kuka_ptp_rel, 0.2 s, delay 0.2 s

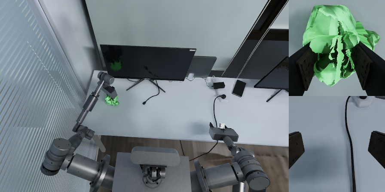R joints 60 -106 -67 -133 32 53 -11, 370 -455 129, 79 -3 -61, -3 -100 0, 78. L joints 39 98 -90 -71 -20 107 10, 587 327 74, 8 -5 -99, -60 -80 -1, 38. Camera -146 32 1238, 55 2 -84, 6 -100 1

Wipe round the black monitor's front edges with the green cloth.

L: PTP_REL {A1 -0.18, A2 -0.16, A3 -0.16, A4 -1.01, A5 -0.18, A6 1.21, A7 -0.28}
L: GRIP(52.6)
